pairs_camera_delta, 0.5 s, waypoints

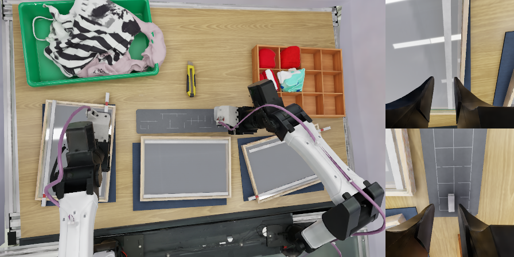R 141 -20 874, -56 6 82, -3 -100 5, 33. L -270 81 765, -15 -23 96, 98 8 18, 26. Camera 864, 18 -7 -98

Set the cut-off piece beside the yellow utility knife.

R: position x=-1 y=-3 z=+10 rotation rx=-0.1 ry=+0.1 rz=+0.1 grip=-1 | L: position x=+0 y=+0 z=+0 grip=+1
